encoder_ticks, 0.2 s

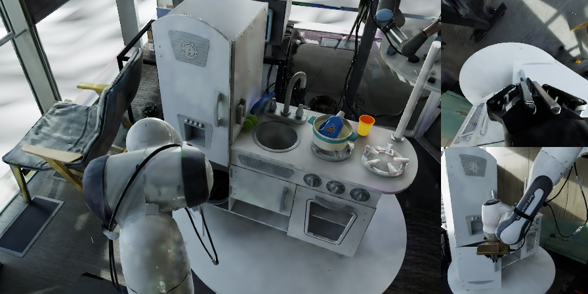R joints 43 14 -17 -133 -21 151 81, 502 216 -155, 16 -15 -98, 61 79 -2, 13. Camera -215 -183 853, 68 26 -69, 36 -93 0
2540,2205,1851,536,1807,3769,2973,13

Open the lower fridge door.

2635,2213,1851,560,1801,3690,3241,0
